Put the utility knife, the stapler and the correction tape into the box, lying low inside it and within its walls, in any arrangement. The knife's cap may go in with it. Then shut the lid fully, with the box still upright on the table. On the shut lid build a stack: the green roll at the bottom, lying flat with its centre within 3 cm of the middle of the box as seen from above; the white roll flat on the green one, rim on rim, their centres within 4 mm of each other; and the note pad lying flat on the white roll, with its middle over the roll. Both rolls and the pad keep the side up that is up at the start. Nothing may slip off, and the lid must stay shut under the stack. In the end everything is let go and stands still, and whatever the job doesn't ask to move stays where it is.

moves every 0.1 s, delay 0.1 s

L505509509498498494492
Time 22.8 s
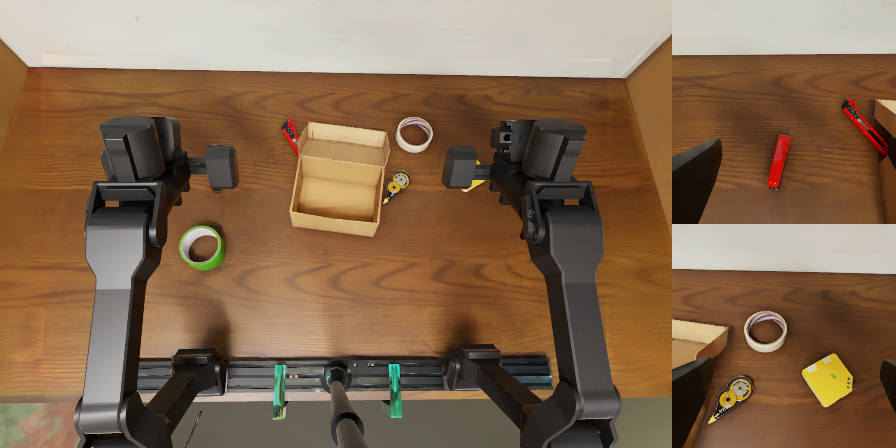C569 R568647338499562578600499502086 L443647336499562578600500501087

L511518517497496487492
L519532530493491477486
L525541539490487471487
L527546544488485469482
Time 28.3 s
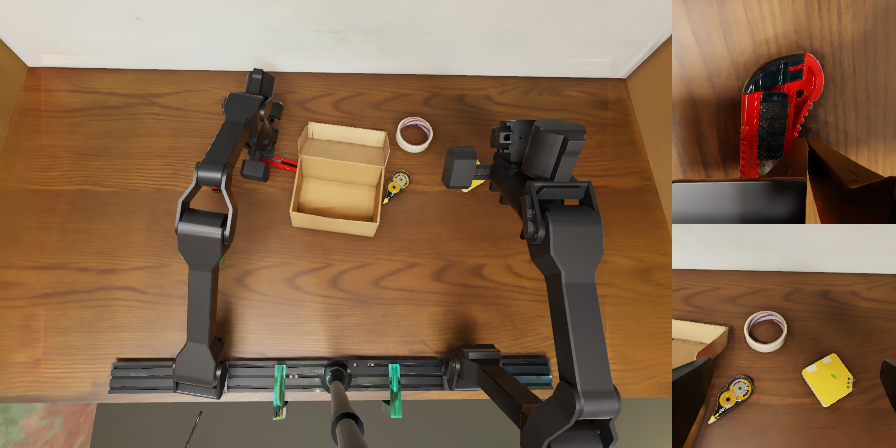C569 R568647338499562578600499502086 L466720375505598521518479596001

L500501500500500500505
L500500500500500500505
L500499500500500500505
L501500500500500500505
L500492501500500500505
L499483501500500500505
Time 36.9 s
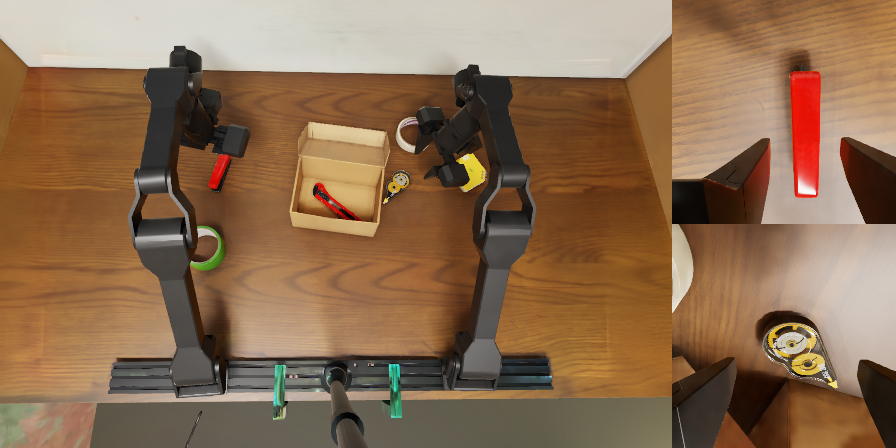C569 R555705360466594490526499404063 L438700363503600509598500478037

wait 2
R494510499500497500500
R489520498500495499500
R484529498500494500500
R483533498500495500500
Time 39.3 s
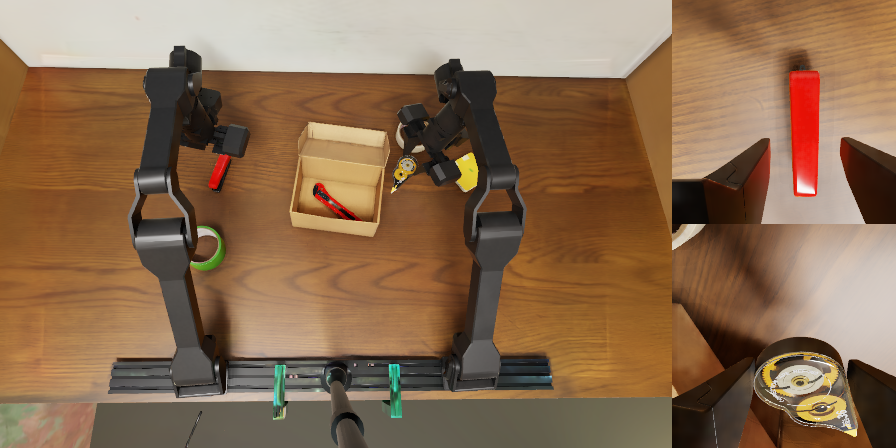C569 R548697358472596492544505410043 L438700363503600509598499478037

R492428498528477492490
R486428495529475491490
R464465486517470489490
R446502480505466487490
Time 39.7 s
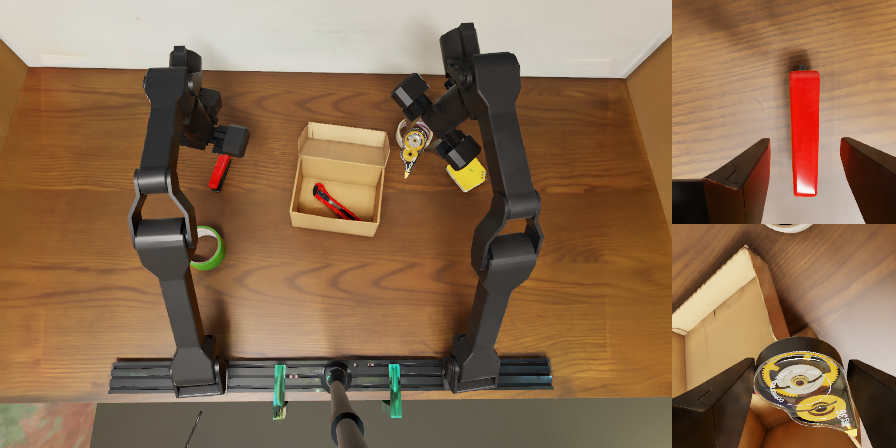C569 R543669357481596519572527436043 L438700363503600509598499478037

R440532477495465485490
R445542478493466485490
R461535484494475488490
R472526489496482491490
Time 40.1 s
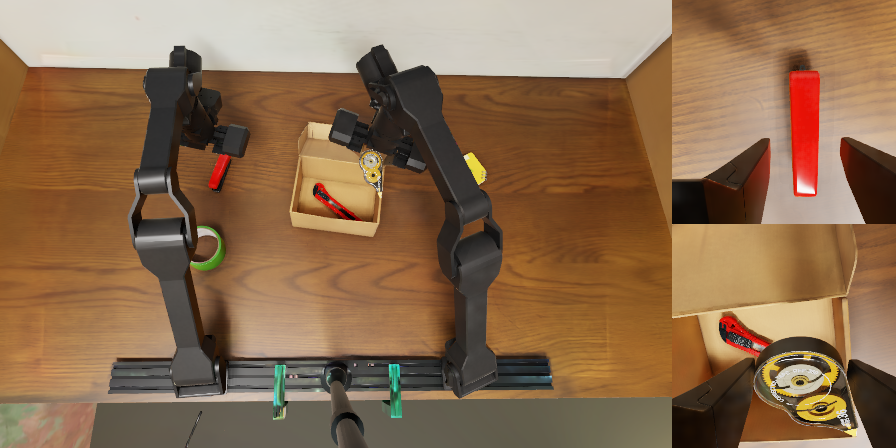C569 R520680348492599508597510476043 L438700363503600509598499478037

R488512496499492496490
R497504499500497498490
hold
hold
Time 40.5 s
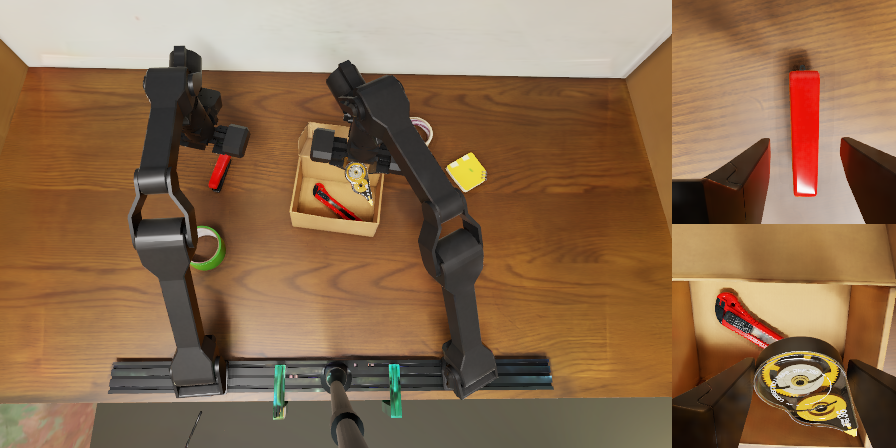C569 R516685346497600505599504487043 L438700363503600509598499478037

hold
hold
R497511502498500499490
R495522504497500499490
R496537504496500498490
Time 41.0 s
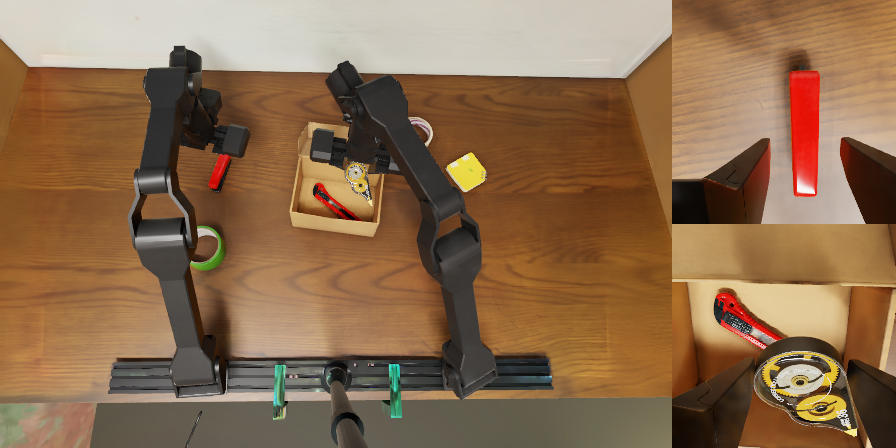C569 R515688347497600504599503488043 L438700363503600509598499478037

R497546502496500498490
R499548501497500498490
R499545501
R500532501
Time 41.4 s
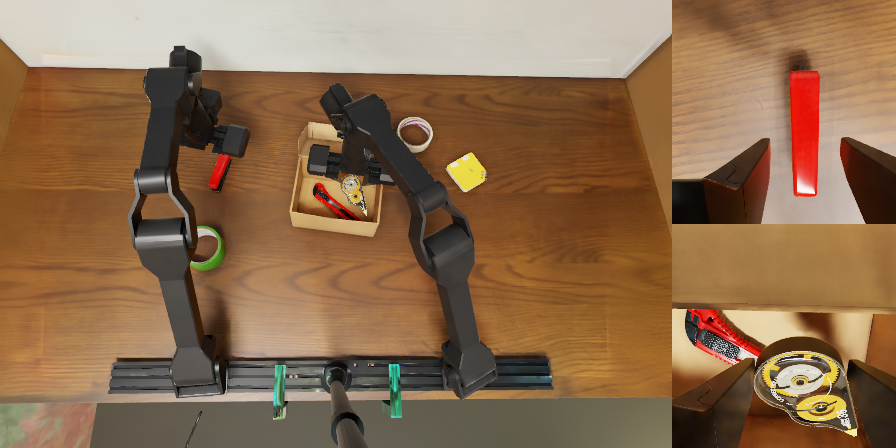C569 R514705347500600499599500488043 L438700363503600509598499478037

R499523501
R499511502500500500514
R500504501500500500511
R500500500500500500511
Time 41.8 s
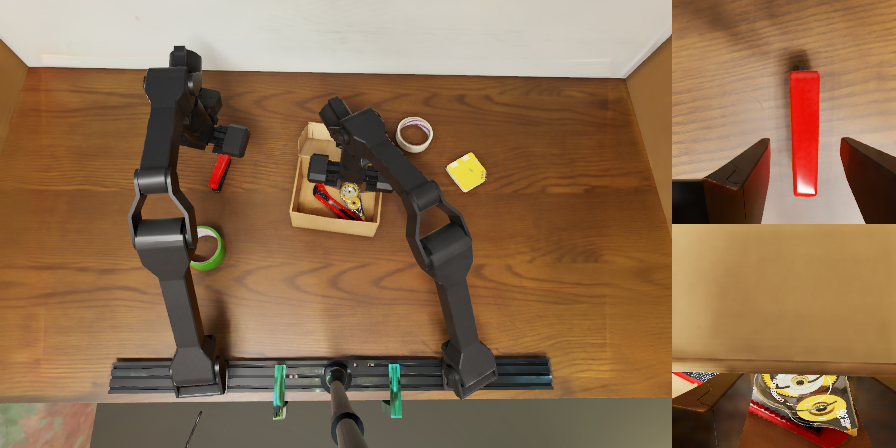C569 R514713348500600499599500488049 L438700363503600509598499478037

hold
hold
hold
R500484500 L501514495
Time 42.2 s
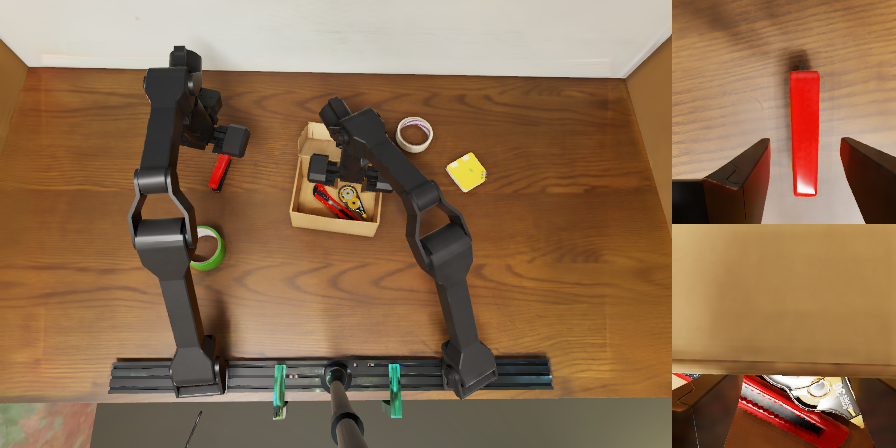C569 R514713348500600499599500488054 L438700363503600509598499478037

R501469499 L502528490500499500500
R505450499502502501500 L502535492
R508438499503504502500 L502533496
R528444504507515504508 L501527500
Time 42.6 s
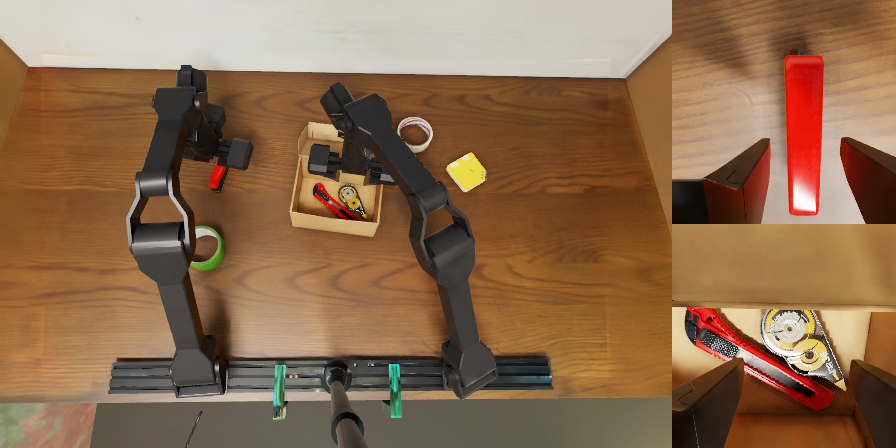C569 R515699348499600500599501486054 L438710360503600509598499479037

R549455507509526506508 L500524501
R566477511512534508515 L500513501
R572489512515537509509 L500505501
R573501513516539509514 L500500500
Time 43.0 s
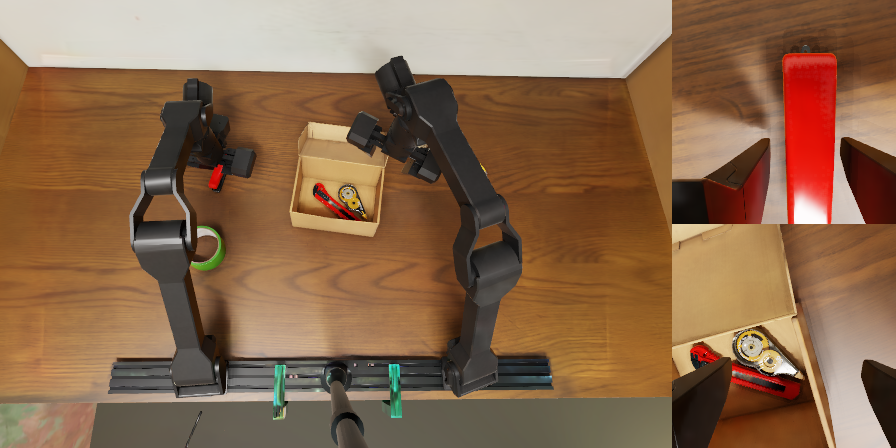C569 R535683351494599516587513452070 L439718360503600509598499479037

R573505514516539509508
R556506511513529507510
R540505508509520505500
R518503504504509503500
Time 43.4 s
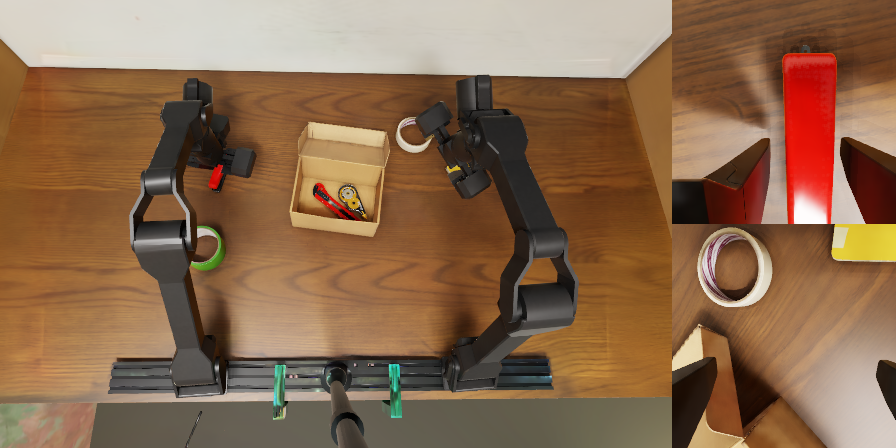C569 R561685355497593537554533423083 L439718360503600509598499479037

R506501501502503501500
hold
hold
hold
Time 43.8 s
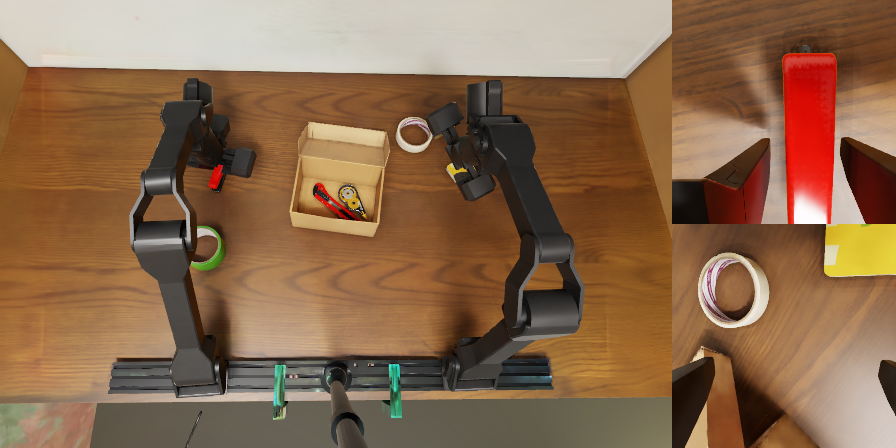C569 R564685356497591540549536421085 L439718360503600509598499479037

hold
L500500501500500500463
L500500501500500500463
L500500500500500500478
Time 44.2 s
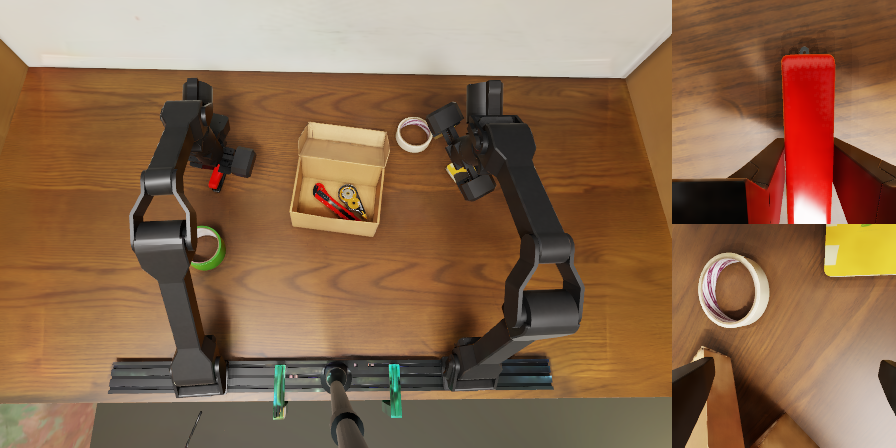C569 R564685356497591540549536421085 L439717361503600509598499479020

L500500500500500500483
L501485499500500500483
L502469499500500500483
L518451494500502500490
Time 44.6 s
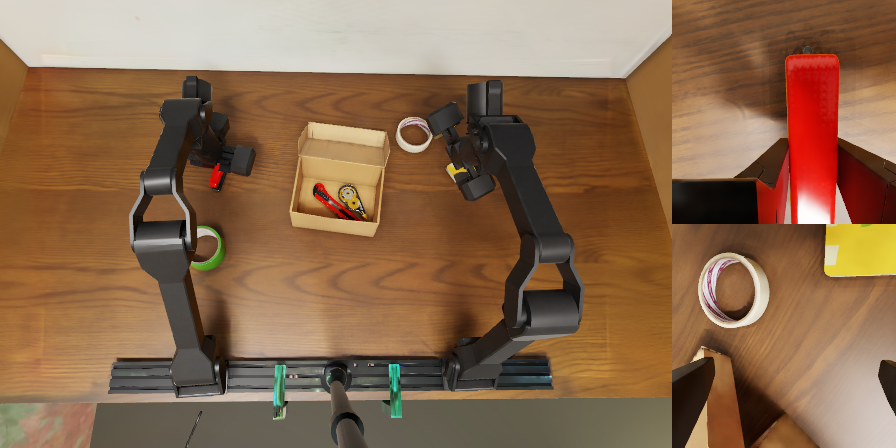C569 R564685356497591540549536421085 L439714361503600509598499479018

L533443490500505500490
L547444486500507500490
L553448484501509500490
L562463481500511500490
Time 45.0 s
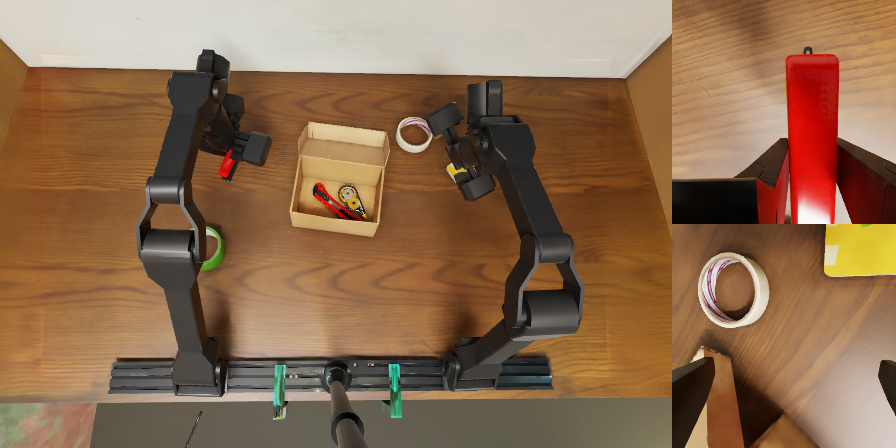C569 R564685356497591540549536421085 L453693356504600508596499472018

L568474481500513500490
L571490480500514500490
L572499480500514500490
L572506481500514500490
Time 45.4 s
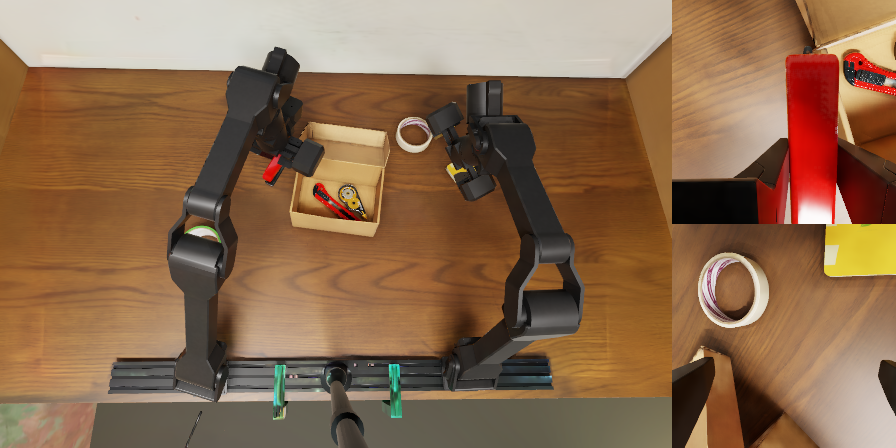C569 R564685356497591540549536421085 L480684349505600508589499454018

L572508482500514500490
L555508486500510500490
L538507490500507500490
L517503495
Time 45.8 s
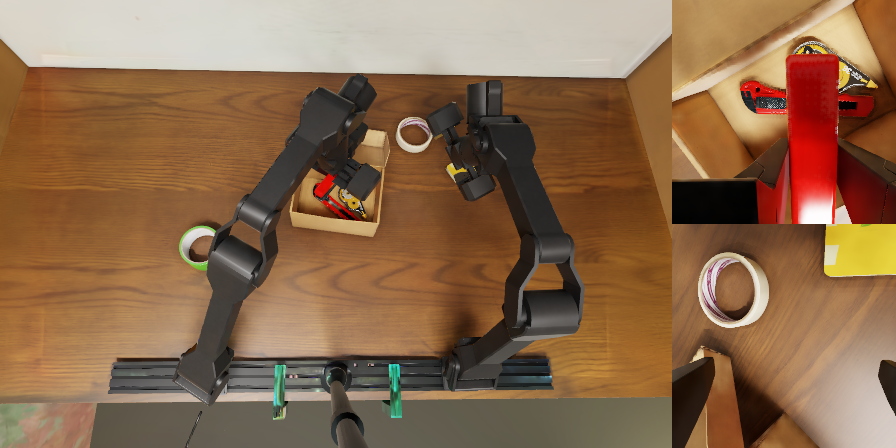C569 R564685356497591540549536421085 L506687342506600507580499440018

L506501498
hold
hold
hold
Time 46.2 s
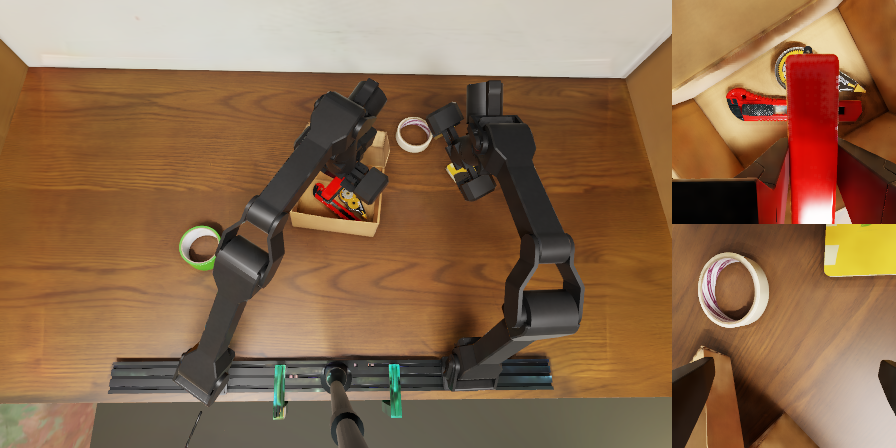C569 R564685356497591540549536421085 L508688341506600506579499439018

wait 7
L498516500
L496534499
L497551501
L499558501
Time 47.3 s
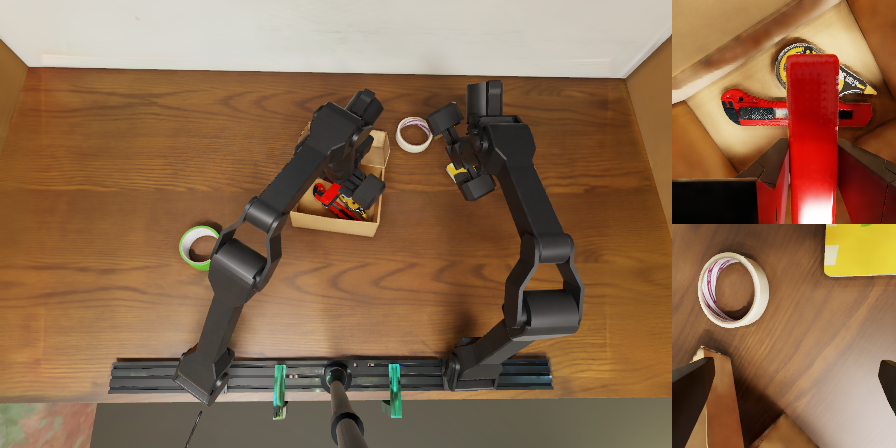C569 R564685356497591540550536421085 L507697341506600507579499439018

L500547501
L500534501
L500516501500500500514
L500506499500500500514
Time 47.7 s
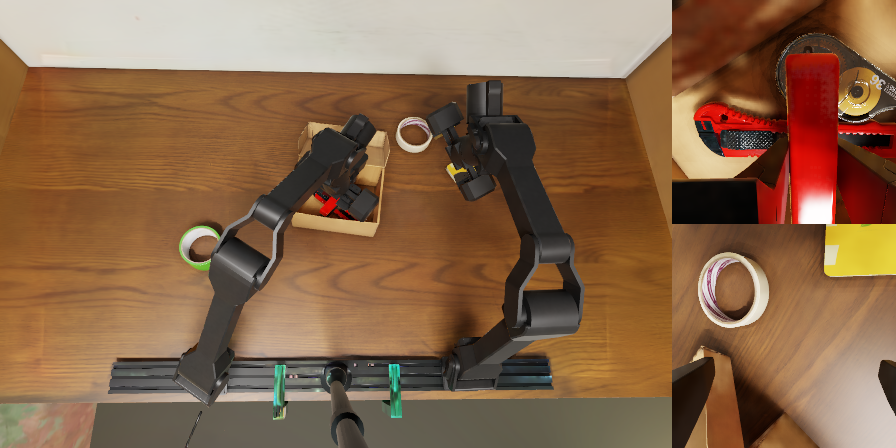C569 R564685356497591540550536421085 L507713341506600507579499439018

L500501500500500500513
hold
hold
hold
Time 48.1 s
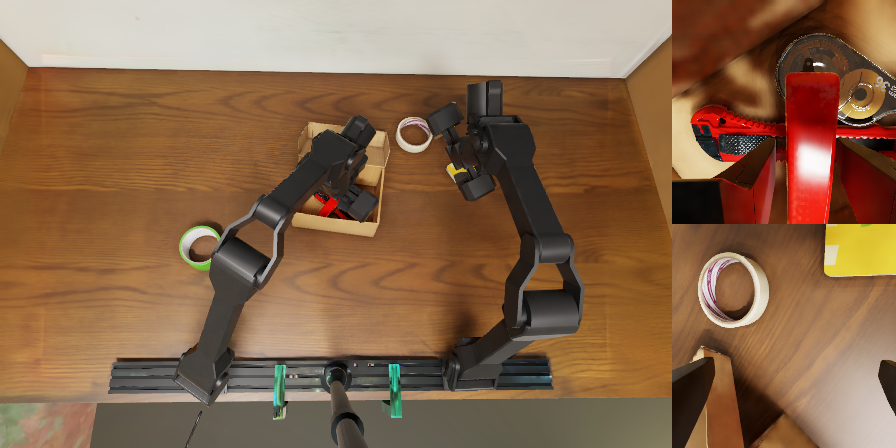C569 R564685356497591540550536421085 L507713341506600507579499439031

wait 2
R488503501506497504500 L499488500
R477505502512493508500 L499475499
R460509502521487514500 L496457497
R449511503527483517500 L493445495501499499500
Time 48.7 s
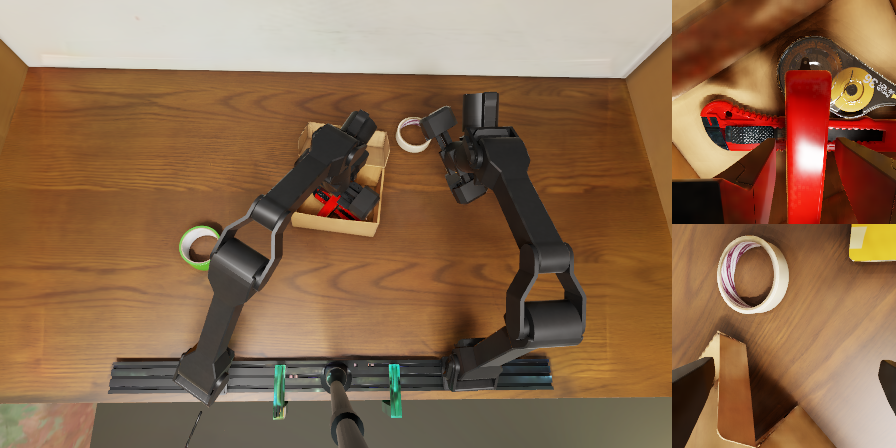C569 R558687356488586550551549429085 L507707341506600507579499439031

R444514503529479518500 L475452486502497498500
R443513504529478517500 L459465477503494498500
R458513510519486511500 L447482472503491498500
R471514517509493505500 L443491469503490498500
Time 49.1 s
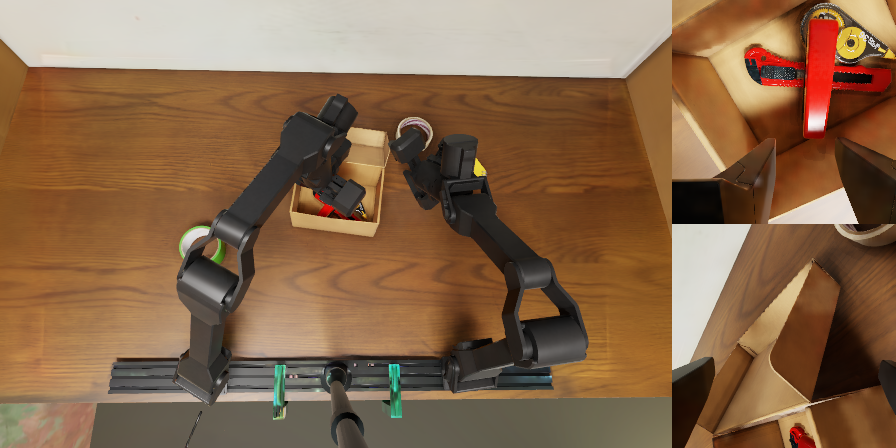C569 R536692358454555570549581469085 L495690335507599510583499444031

R488508513503499501500 L441498468504489497500
R496504504 L441500468505488497500
L441506469504485498500
L441510470504483498500
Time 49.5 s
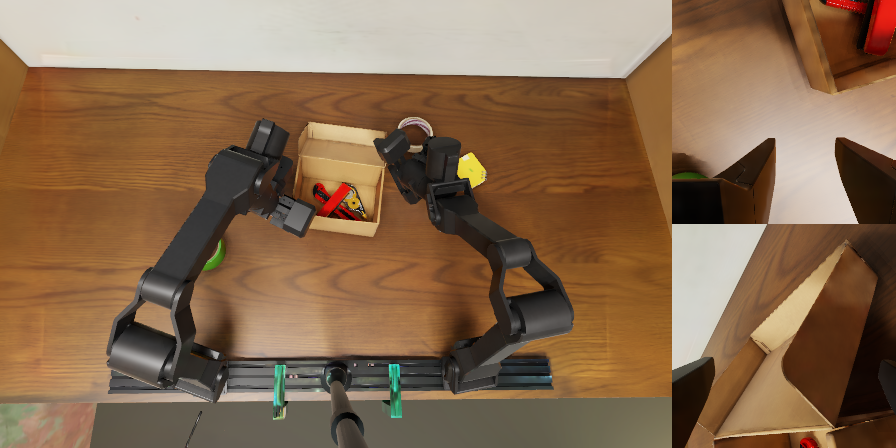C569 R531695362451551571549583474085 L471688322509598517591499458031

L443515472504481499500
L445519473504481499500
L459516479503485500500
L471512485503488500500
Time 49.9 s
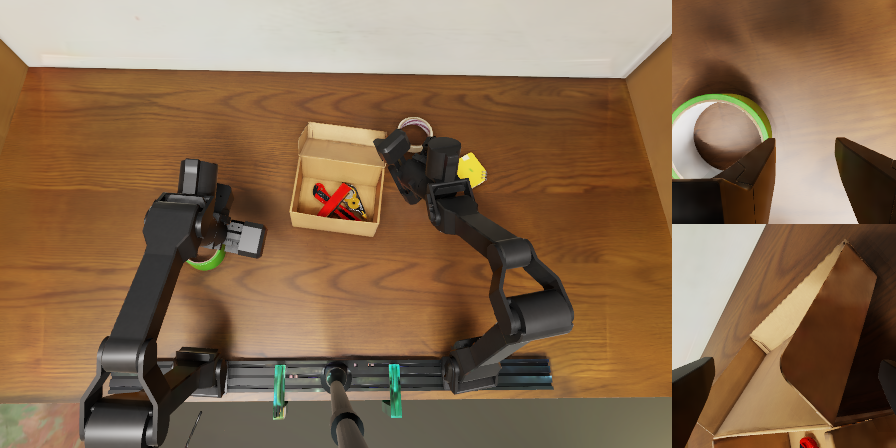C569 R531696362451551571549583474085 L449694311505597524599499483031

L488506494502495500500
L496502498
hold
hold
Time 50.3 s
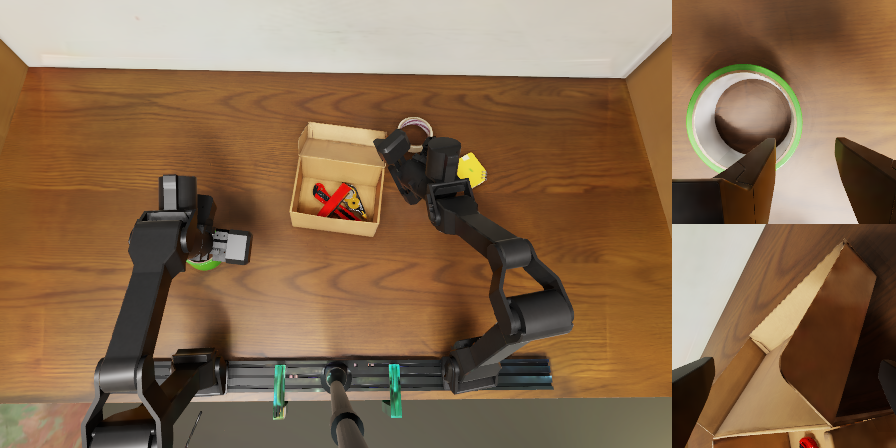C569 R532696362451551571549583474085 L444696308503596526599500490031

hold
R494506507
R489513515
R486514518
R488512517
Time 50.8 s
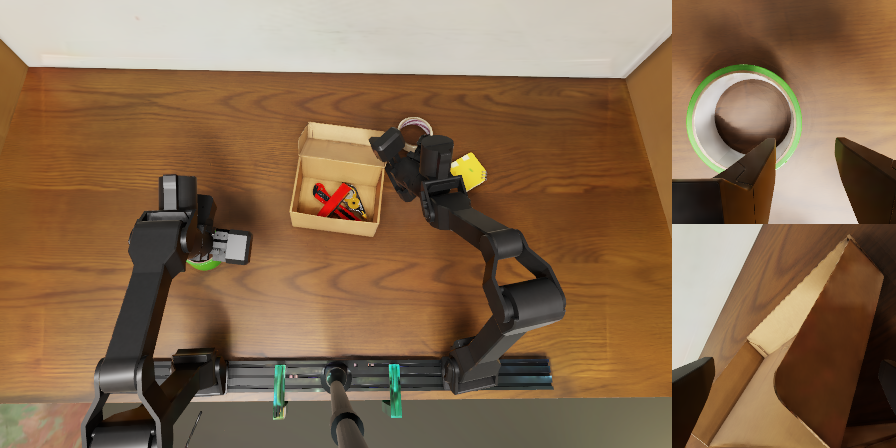C569 R529699365451551571549583474085 L444696308503596526599500490031

R494507510
R497502504
hold
hold
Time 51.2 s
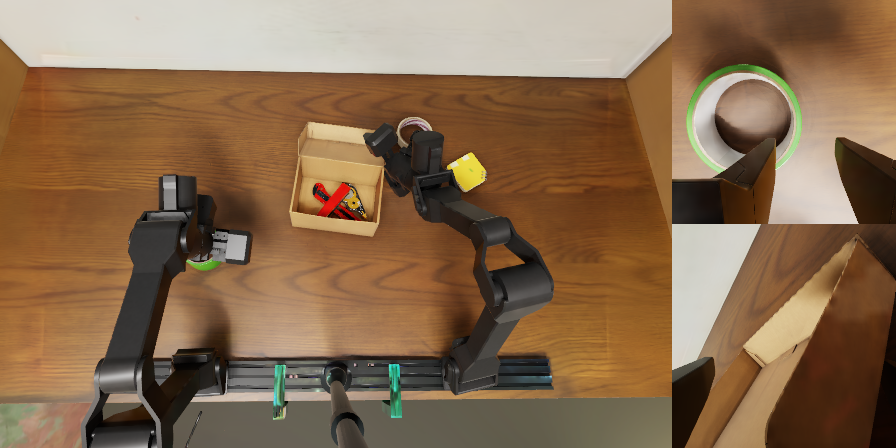C569 R527701369451551571549583474085 L444696308503596526599500490031

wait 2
R501496501503501502500
R502493502506501505500
R503487503513500506500
R503483504518499507500
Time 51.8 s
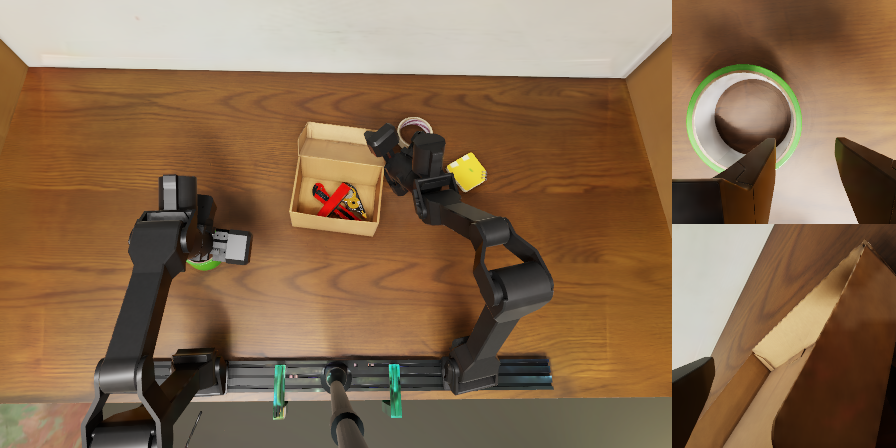C569 R527699370450544575545587479085 L444696308503596526599500490031

R500481500529497499500
R497480495538494491500
R494480489545495478500
R492482487547498470500
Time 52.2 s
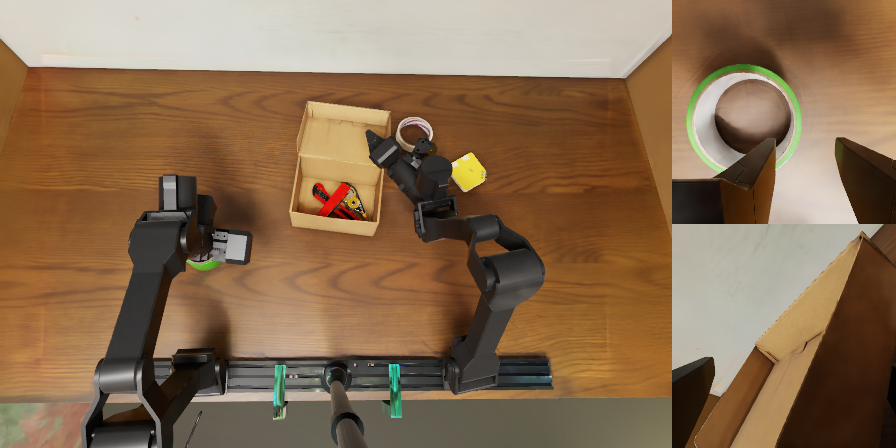C569 R527692369446512583550585519085 L444696308503596526599500490031

R492487486540500466495
R495491487533501464495
R498490490510499468487
R500485493491498473494
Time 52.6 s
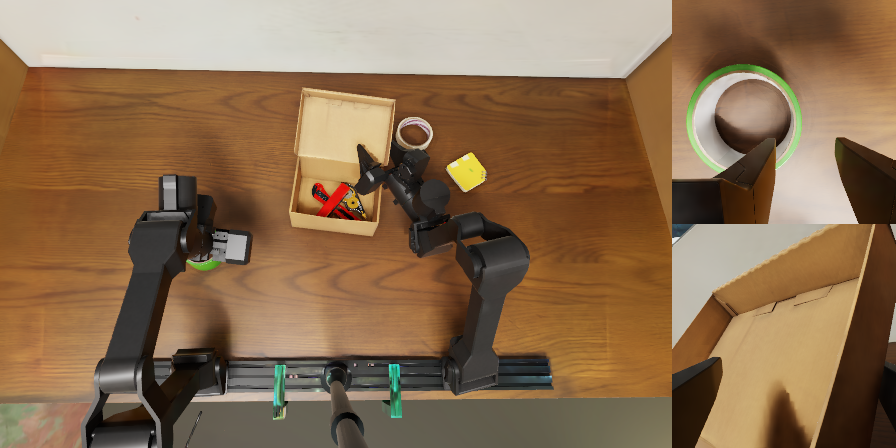C569 R524686364445495583577534553076 L444696308503596526599500490031

R501480491486496474487
R503475487492495472494
R503473479504492471492
R501478471511490471500
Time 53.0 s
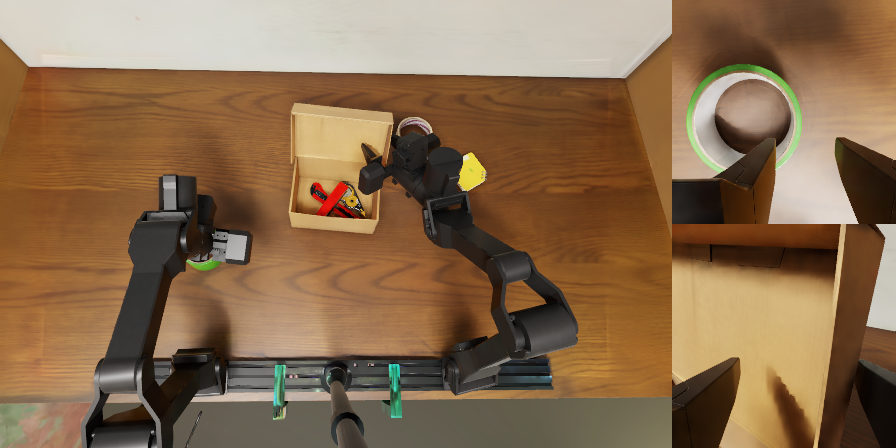C569 R525678360444527578583510556060 L444696308503596526599500490031

R505491466511491475500
R510499465508494479500
R517511469500499487507
R522516473494502491507
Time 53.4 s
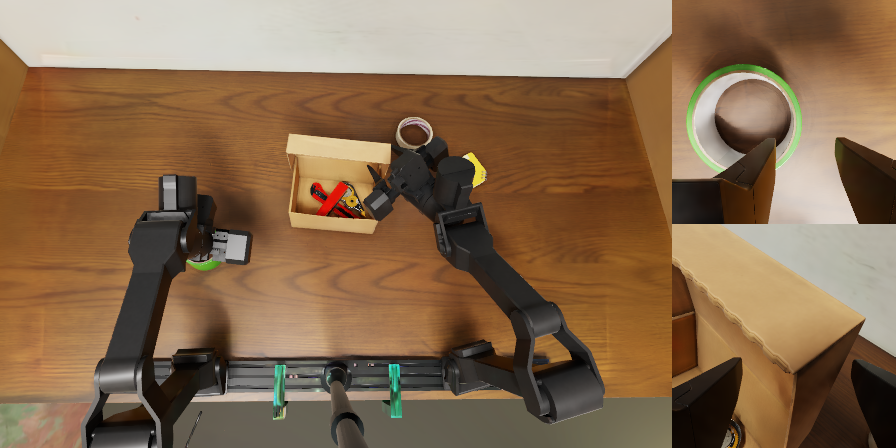C569 R527675347445535576574478564058 L444696308503596526599500490031

R518523475490502493514
R511527475490500492511
R505528479491498493506
R503525483492498494500
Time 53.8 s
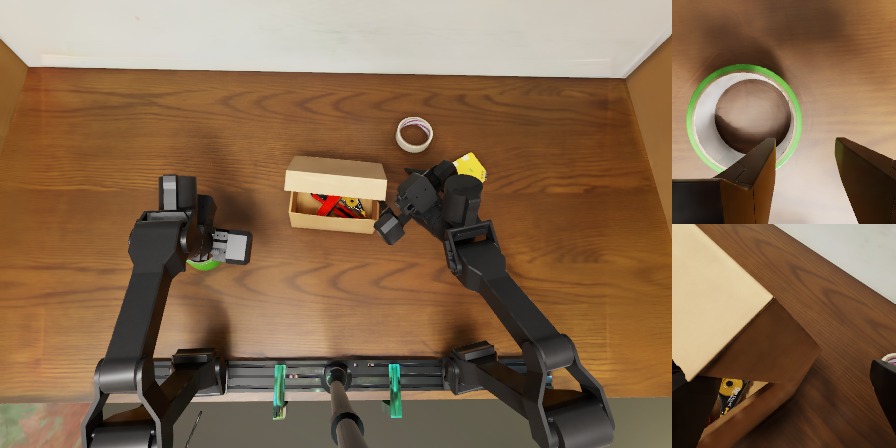C569 R533684337450550571572478566076 L444696308503596526599500490031

R506517483492499494500
R510510482492499494500
R513501483493499495500
R515493485495500496500
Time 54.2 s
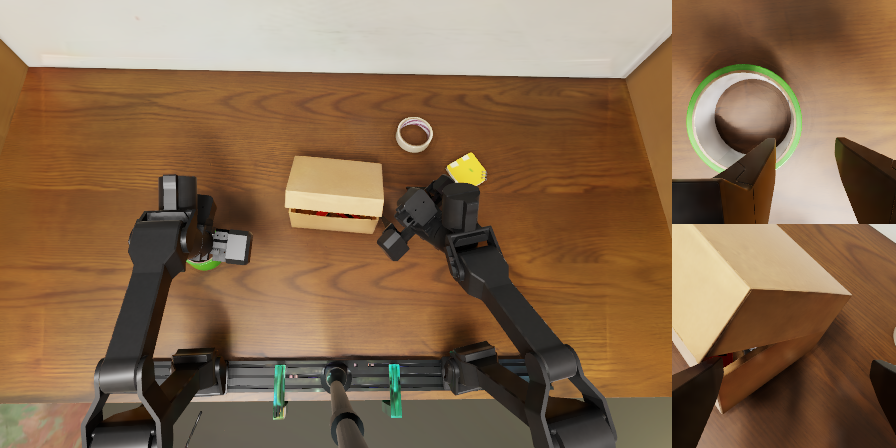C569 R536690330454562564569481569076 L444696308503596526599500490031

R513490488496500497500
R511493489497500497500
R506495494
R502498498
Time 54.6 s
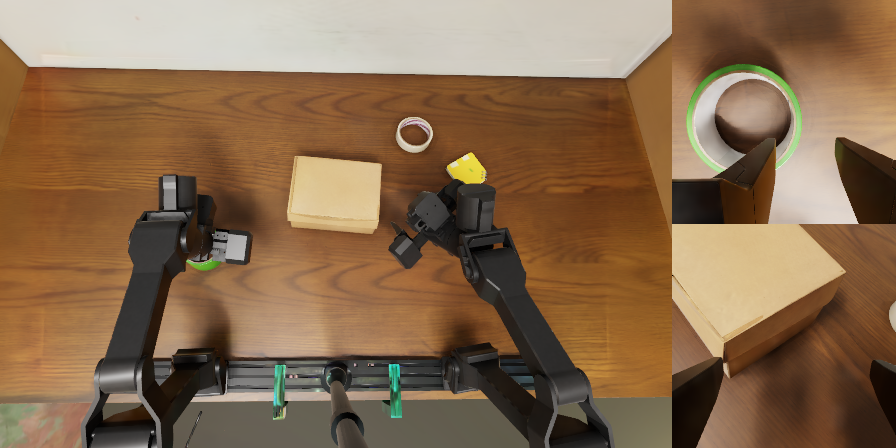C569 R541687325456567560569482570076 L444696308503596526599500490031

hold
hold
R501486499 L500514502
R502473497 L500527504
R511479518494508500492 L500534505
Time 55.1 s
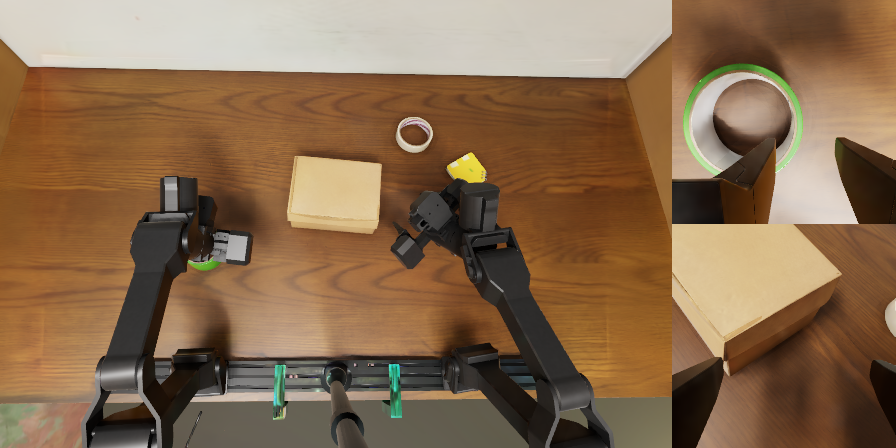C569 R542683324457567561569481570076 L444699309503596526599500490031

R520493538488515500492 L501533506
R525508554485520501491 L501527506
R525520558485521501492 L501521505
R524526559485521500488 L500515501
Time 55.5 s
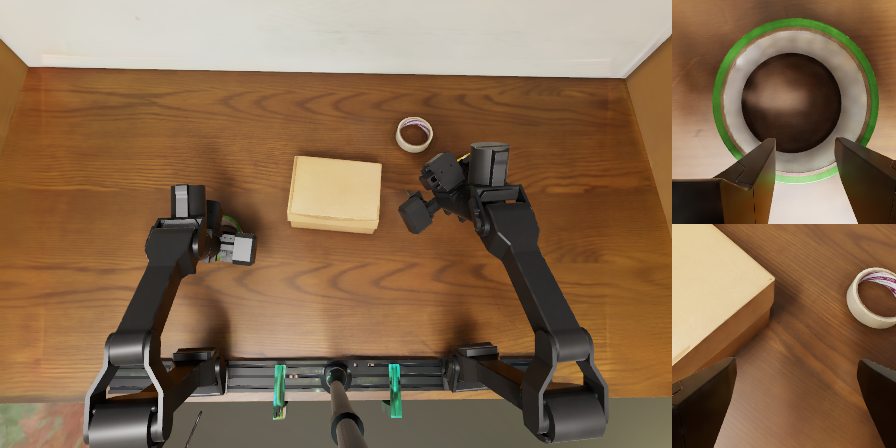C569 R549682340468576557582491557059 L445709312504595530599499489031

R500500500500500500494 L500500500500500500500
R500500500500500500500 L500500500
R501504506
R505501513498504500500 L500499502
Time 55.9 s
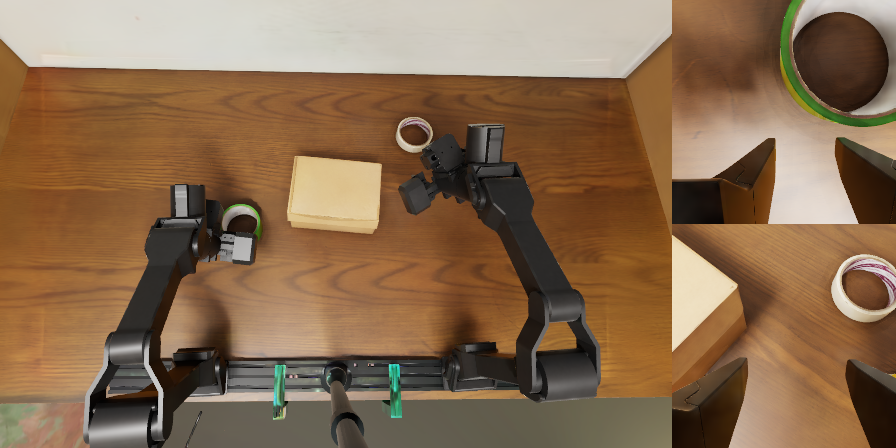C569 R552685347473579555586495550051 L445709312504595529599499489031

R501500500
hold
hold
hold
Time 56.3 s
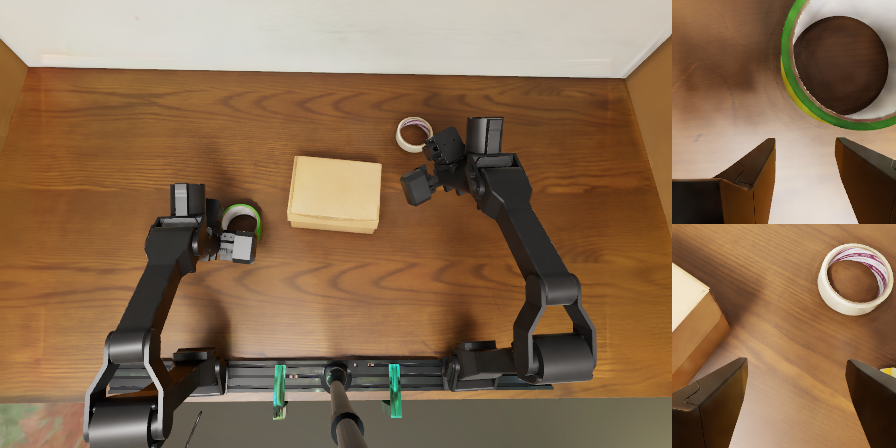C569 R553686349474580554588496548051 L445708312504595530599499489031

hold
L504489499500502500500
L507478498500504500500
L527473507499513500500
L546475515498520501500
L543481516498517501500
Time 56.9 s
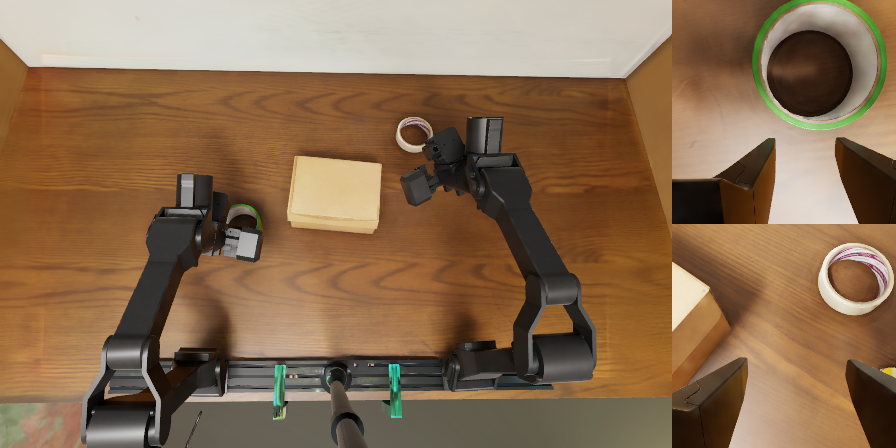C569 R553686349474580554588496548051 L452701314507596528598499478031

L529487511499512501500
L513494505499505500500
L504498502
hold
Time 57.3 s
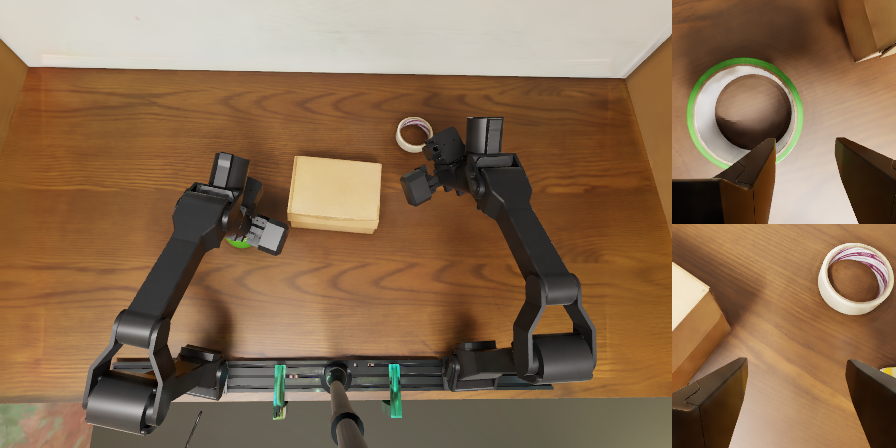C569 R553686349474580553588496548051 L462696318510596525593499464031

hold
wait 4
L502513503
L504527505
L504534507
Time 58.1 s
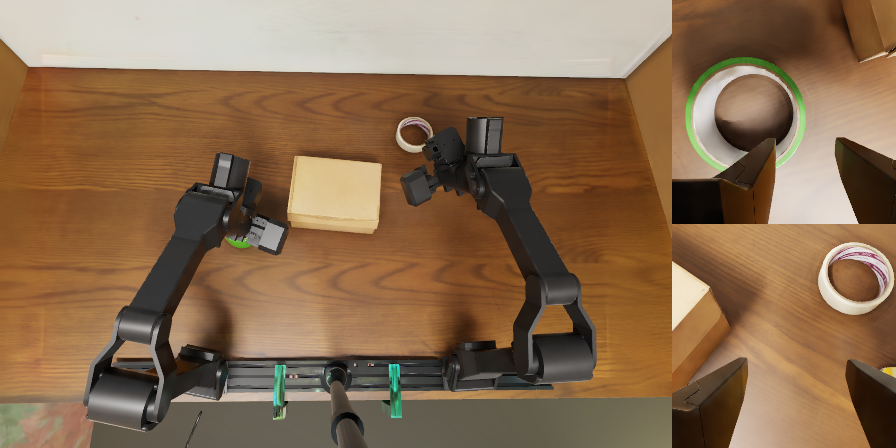C569 R553686349474581553588496548051 L463701319510596525593499464031

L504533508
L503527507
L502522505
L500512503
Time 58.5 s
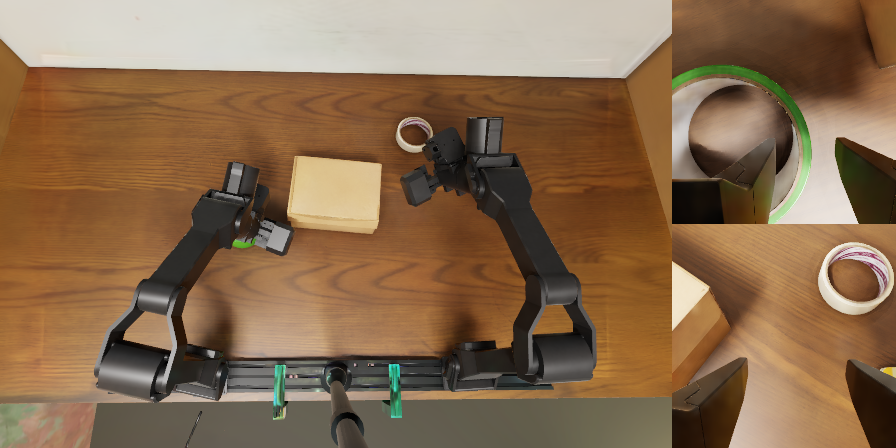C569 R553686349474581553588496548051 L464711321511596525593499464031

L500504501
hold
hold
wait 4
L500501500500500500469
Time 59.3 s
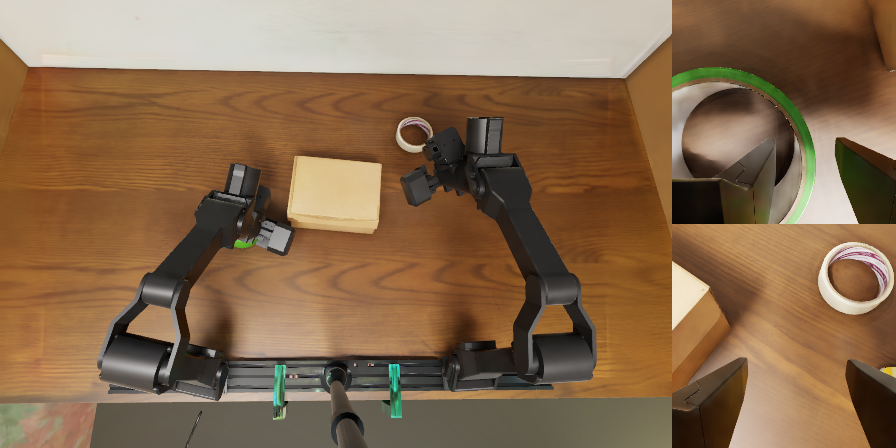C569 R553686349474581553588496548051 L464713322511596525593499464031

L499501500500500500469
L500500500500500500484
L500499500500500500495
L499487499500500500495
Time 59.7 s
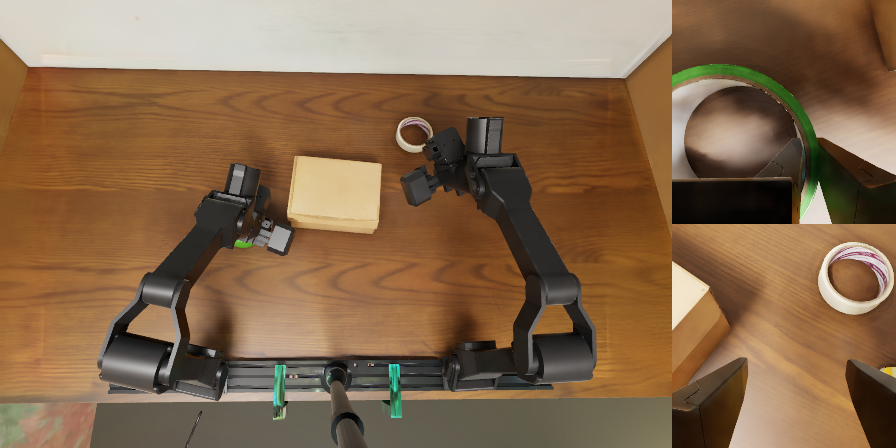C569 R553686349474581553588496548051 L464713322510596525593499464006

L500474499500500500495
L500453499
L500440499
L512437501501504500495
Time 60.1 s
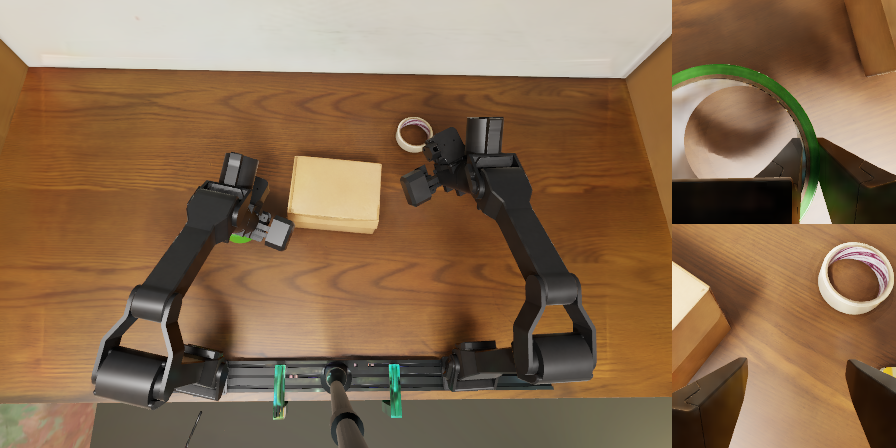C569 R553686349474581553588496548051 L464700322510596524593499464006

L526442503500509500495
L547460509500514500495
L559478513500517500495
L567492515500518500495
